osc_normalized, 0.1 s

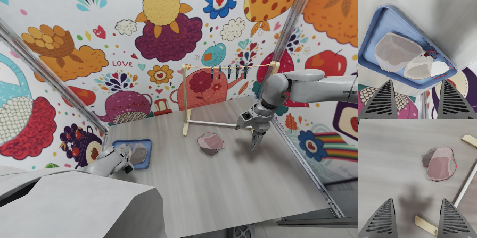R 445 -110 137, -9 15 -99, 85 52 0, 118. L 285 540 85, 36 48 -80, -80 59 -1, 118. Base. Head 15 55. Camera 52 41 818, 55 24 -80, 22 -97 -14

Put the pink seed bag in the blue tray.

[-0.042, -0.112, -0.041, -0.087, -0.047, 0.064, -0.99, 0.000, 0.000, 0.000, 0.000, 0.000, 0.000, -1.00, 0.000, 0.000, 0.000, 0.000, 0.000]
